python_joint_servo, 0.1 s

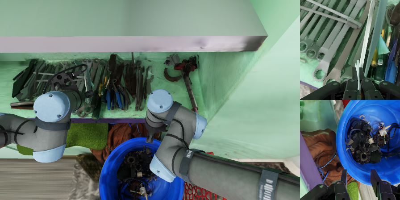R joints -28 -118 -105 -45 94 165, 376 0 15, -5 7 -100, -97 23 6, 38. L joints -102 -95 -133 -9 107 -33, 496 307 140, 57 17 -81, 39 -92 9, 3. Camera 148 2 756, 48 1 -87, 4 -100 0
right.servo_j([-0.485, -2.056, -1.840, -0.782, 1.641, 2.880])
right.gripper.move(0.038)
left.servo_j([-1.789, -1.655, -2.323, -0.159, 1.861, -0.573])
left.gripper.move(0.003)

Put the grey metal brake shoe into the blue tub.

right.servo_j([-0.497, -2.015, -1.858, -0.798, 1.626, 2.964])
left.gripper.move(0.000)
